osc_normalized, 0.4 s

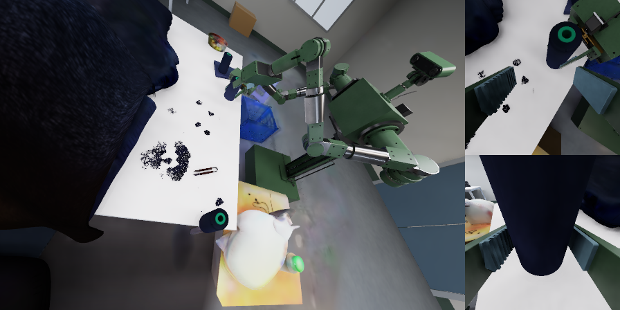R 776 -30 95, 47 85 -24, 87 -49 0, 60. L 768 57 196, 29 -45 -84, -85 -52 -2, 77. Base. Camera 939 654 495, -35 -55 -76, -90 -4 44

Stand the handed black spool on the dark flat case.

[-0.141, -0.595, -0.003, 0.000, -0.003, -0.128, 0.56, -0.039, 0.613, -0.040, 0.000, 0.008, 0.185, -0.78, 0.000, 0.000, 0.000]
